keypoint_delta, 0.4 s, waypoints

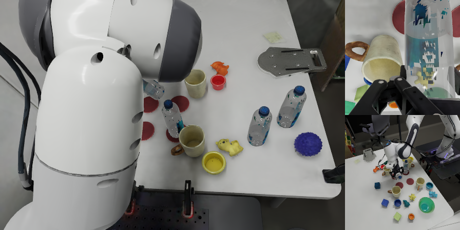R -256 673 629, -36 93 -7, -3 -8 -100, 62. Camera 856, -14 83 54, 99 17 0

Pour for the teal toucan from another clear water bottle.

R538532508410439454422449533
